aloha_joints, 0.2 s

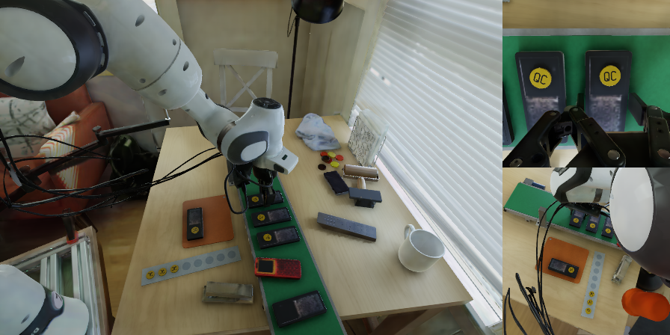R joints 13 34 -6 -113 5 147 24, 607 70 58, 0 0 -100, 34 94 0, 57. Camera 303 -359 679, 38 63 -68, 85 -53 -2
[0.221, 0.601, -0.108, -1.973, 0.093, 2.567, 0.418, 0.64]

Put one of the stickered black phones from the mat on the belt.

[0.222, 0.594, -0.109, -1.978, 0.092, 2.565, 0.418, 0.74]
